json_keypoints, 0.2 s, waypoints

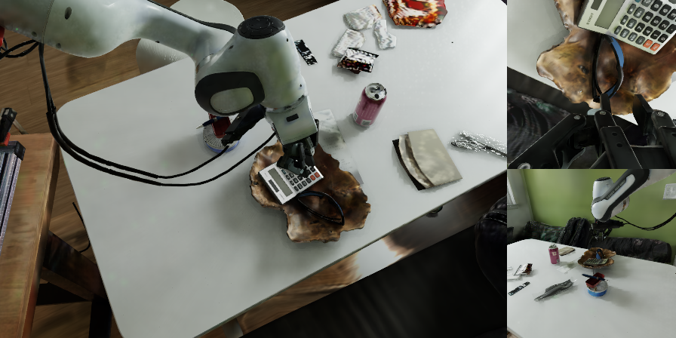R 793 50 175, 28 -24 -93, 59 81 -3, 29. Camera 648 -308 897, 4 45 -89, 100 -8 0
{"arm": {"points": [758.4, 78.6, 286.6, 778.3, 30.4, 175.8, 806.9, 69.9, 174.5]}}

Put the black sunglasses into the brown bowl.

{"arm": {"points": [745.2, 77.0, 294.9, 766.8, 29.9, 184.0, 794.5, 69.3, 183.1]}}
